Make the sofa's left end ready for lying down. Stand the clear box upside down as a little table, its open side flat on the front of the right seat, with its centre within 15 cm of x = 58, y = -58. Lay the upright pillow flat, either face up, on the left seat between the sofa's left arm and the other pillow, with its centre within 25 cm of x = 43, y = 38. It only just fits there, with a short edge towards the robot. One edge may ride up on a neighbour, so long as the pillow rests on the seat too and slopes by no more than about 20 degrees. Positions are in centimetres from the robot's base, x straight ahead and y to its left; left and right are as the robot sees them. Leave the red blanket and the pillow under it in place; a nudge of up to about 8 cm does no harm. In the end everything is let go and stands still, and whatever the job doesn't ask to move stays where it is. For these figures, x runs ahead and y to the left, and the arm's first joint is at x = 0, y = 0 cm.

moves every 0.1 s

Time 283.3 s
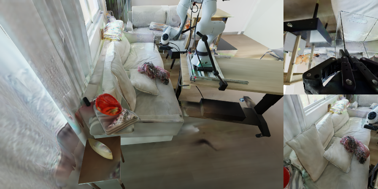C545 R576684669514559580401502516004e629544608

R486513545512497502496
R487515547512497502496
R487517552512496502496
R489511547512497502496e500535521
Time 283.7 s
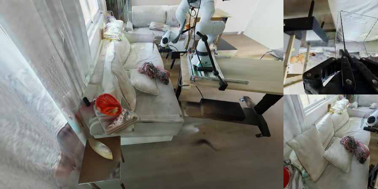C545 R574694677511557582401502512004e629555615

R487512547512497502496e500538520
R486513547513497501496
R487517551513496501496
R489511546512497500496
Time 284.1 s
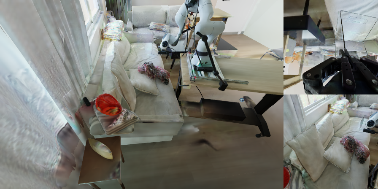C545 R573703684507553584400500508004e629566621

R489512548512496500496e501539514
R486513549512495500496e499541512
R485515552513495500496
R490511547512496500496
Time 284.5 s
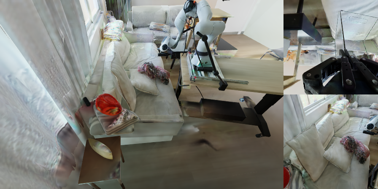C545 R571712692503550587400500504004e630577625

R490513547511496500496
R488512546511496500496
R486510546511495500496
R486505542510495500496
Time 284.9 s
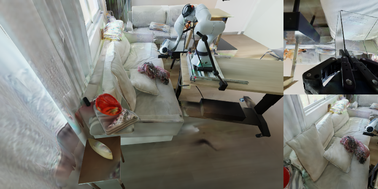C545 R571721699501547588400501501004e630587626

R485502539510495500496
R485498536510496500496
R485495534509496501496
R486493531509496501496e482511495
